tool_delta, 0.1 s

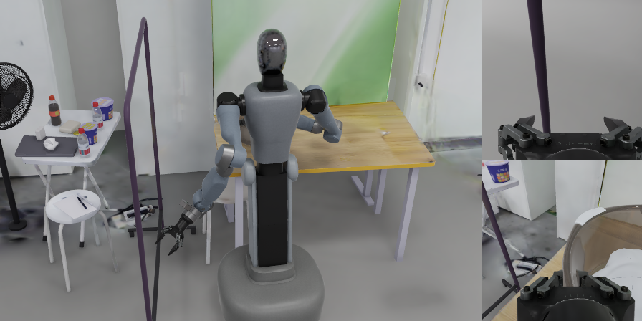R -12 1593 2991, -52 60 61, 76 0 65, 20. L -362 1782 2129, -62 57 -53, -65 0 76, 102. Camera 1732, 0 52 85, 100 0 0

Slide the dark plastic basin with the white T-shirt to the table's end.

R518474525499500500480 L500500500500500500501
